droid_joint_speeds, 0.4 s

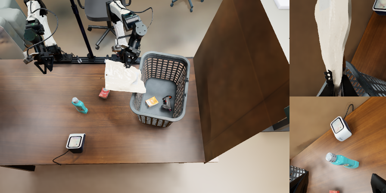R joints 16 49 51 -30 -2 47, 294 -158 297, 84 28 -47, -13 -73 -67, 74. L joints 28 74 88 -47 42 83, 352 314 413, 87 -30 -39, -49 -38 -79, 9. Camera 919 392 1192, -45 1 -89, 0 100 1

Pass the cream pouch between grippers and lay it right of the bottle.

[-0.04, 0.32, 0.41, -0.27, -0.27, 0.32, 0.29, -0.35, 0.00, -0.07, 0.09, 0.09, 0.06, 1.00]
